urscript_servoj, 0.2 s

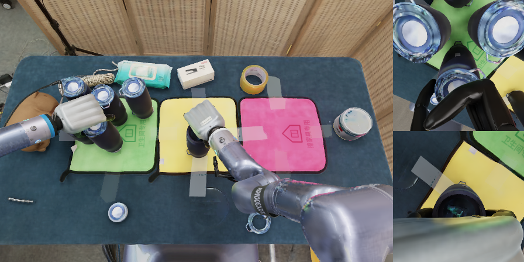R joints 105 -75 -16 -92 -10 39 -26, 484 -22 173, -10 10 -99, 81 59 -2, 75, tips -10 85 130, -20 146 143, -27 81 91, -40 84 74, -56 80 64. L joints -53 -61 -6 -57 135 47 -32, 494 280 182, -12 -8 -99, 58 -81 -1, 74, tips 21 82 132, 34 143 144, 34 79 85, 49 83 74, 61 81 59. Camera 229 -18 865, 35 1 -94, 3 -100 0
servoj([1.8315, -1.3056, -0.2726, -1.6053, -0.1687, 0.6850, -0.4588]) # right
rq_move(69) # right
set_thumb([-0.010, 0.085, 0.130]) # right
set_index([-0.020, 0.146, 0.143]) # right
set_middle([-0.027, 0.081, 0.091]) # right
set_ring([-0.040, 0.084, 0.074]) # right
set_little([-0.056, 0.080, 0.064]) # right
servoj([-0.9323, -1.0686, -0.1072, -0.9902, 2.3495, 0.8288, -0.5612]) # left
rq_move(68) # left
set_thumb([0.021, 0.082, 0.132]) # left
set_index([0.034, 0.143, 0.144]) # left
set_middle([0.034, 0.079, 0.085]) # left
set_ring([0.049, 0.083, 0.074]) # left
set_little([0.061, 0.081, 0.059]) # left

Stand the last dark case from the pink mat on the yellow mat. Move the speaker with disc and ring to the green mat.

servoj([1.8346, -1.3030, -0.2710, -1.6004, -0.1718, 0.6851, -0.4599]) # right
rq_move(123) # right
rq_move(119) # left
set_index([0.034, 0.142, 0.144]) # left
